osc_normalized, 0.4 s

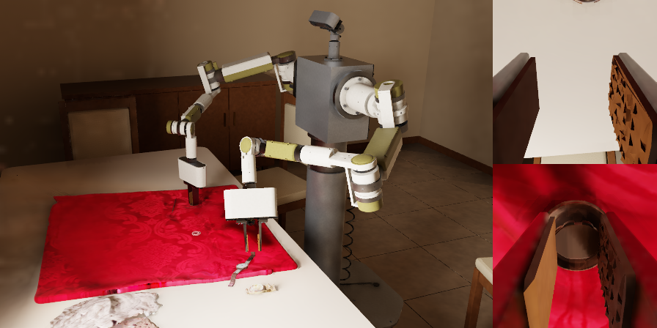R 493 -173 21, 0 0 -100, -34 94 0, 17. L 473 441 131, 12 49 -86, -97 25 1, 30. Camera 943 1678 867, -32 -88 -34, -94 34 0

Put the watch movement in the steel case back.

[0.000, 0.002, 0.001, 0.003, 0.001, 0.005, 0.23, 0.000, 0.000, 0.000, 0.000, 0.000, 0.000, 0.30]
